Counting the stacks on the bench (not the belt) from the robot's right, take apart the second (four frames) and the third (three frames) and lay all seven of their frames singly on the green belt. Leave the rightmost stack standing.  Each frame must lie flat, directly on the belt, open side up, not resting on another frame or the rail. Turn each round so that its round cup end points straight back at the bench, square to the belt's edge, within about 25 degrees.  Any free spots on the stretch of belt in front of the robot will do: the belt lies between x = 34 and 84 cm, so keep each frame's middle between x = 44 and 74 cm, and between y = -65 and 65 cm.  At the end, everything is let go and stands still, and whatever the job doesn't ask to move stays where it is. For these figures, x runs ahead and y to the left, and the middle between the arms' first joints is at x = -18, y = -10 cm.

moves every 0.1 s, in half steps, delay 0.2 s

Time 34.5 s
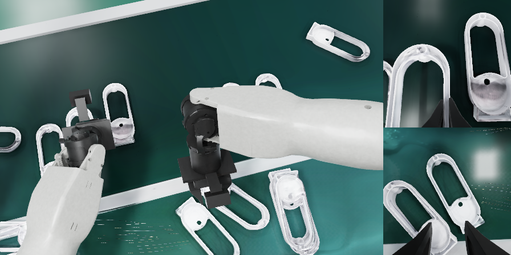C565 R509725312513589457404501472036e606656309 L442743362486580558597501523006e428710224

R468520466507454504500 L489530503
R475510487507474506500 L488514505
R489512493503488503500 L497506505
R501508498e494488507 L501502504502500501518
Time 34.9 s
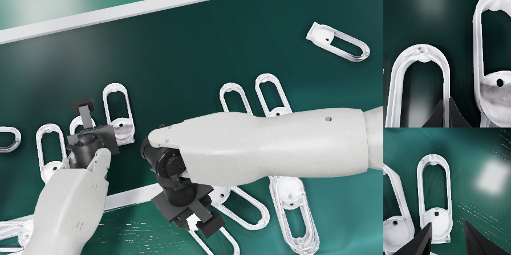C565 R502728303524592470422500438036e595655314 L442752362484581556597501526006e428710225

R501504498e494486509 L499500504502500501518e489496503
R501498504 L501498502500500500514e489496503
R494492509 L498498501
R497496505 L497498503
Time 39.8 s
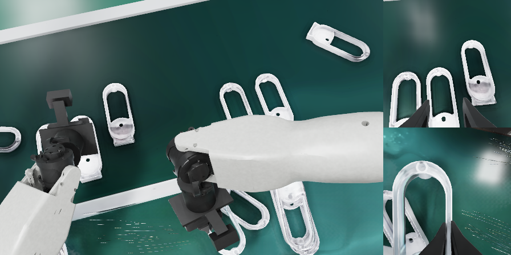C565 R511723300515593466408500461006e609652310 L440720354493568573600499510035e406703215

R617504618501608498495e618472422 L528488464505560503500e387410490
R621506621499612498495e609474419 L529490462505562503500e400410494
R623508622499614498495e595474422 L531492461503562503500e415416500
R621510621499612498495e581476429 L533494463503558503500
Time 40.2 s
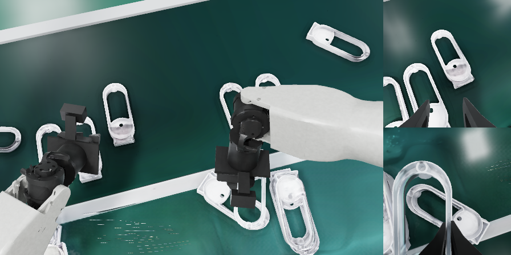C565 R526723319493593463402500518006e628647299 L448721347519567572597499476035e389690212

R611510612499606498495 L532488473503552503500
R596510598497596497495 L540490475501552502500
R579508590497590497495 L548492476501554504500
R569504589498590499495 L547494478501552504500
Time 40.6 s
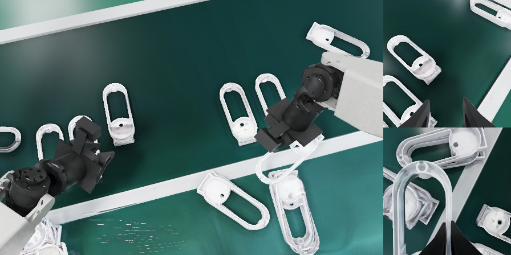C565 R547723343470593478441500581006e642642287 L458721339547566559578499438035e377678214

R569504591500590500495 L553492481501552504500
R568508587499590498495 L557492482500552506500
R568514587497590497495e503524482 L565492482500552508500
R558516584496590499495e495536488 L574488480498554508500
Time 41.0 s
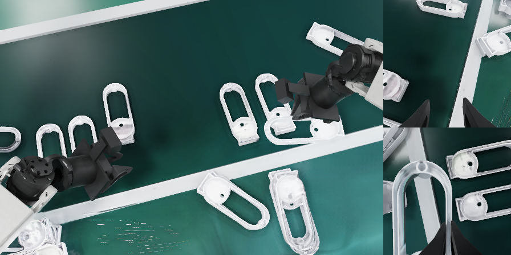C565 R559723362462593501503500600006e646641282 L468721332564568536549500413035e375672222

R553534587498598501495 L575488483500554508500
R553558579494598500495 L578490486502554509500e540498581
R547582573494594500495 L581492484501554511500e548500583
R542596573493594502495e438594514 L588494482501554511500
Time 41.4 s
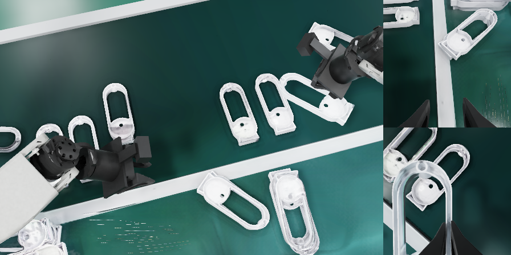C565 R571722382470592525560498580006e645646280 L482721326568572509513500401035e379669236

R533610561493584502495e433592519 L591496477503554511500
R527618553493574502495e428586522 L590490483505554512500
R516610533494550500495e439566519 L582494487507550512500
R497596512496524501495e455542515 L578502488508546510500
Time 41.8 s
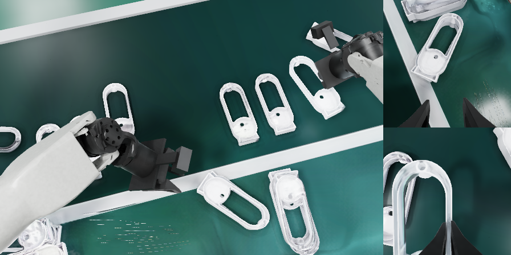C565 R580734395485592536591498541006e638658282 L497721321561578484475500403035e389668252

R486560496497504503495 L561508489504536507500
R492532500 L546516492502526507500
R499510510 L526514497503514505500
R504508509 L512512495501508502500
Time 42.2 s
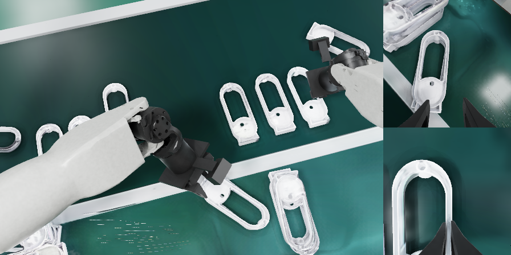C565 R580752396490594534596500527006e630666285 L511722318550582471449501414035e400666265

R497506503500502500518e500488508 L502504499e507510498
R492502500500500500518e502488509 L498504499
R495494505502500501515 L501504498
R498490508 L501504496
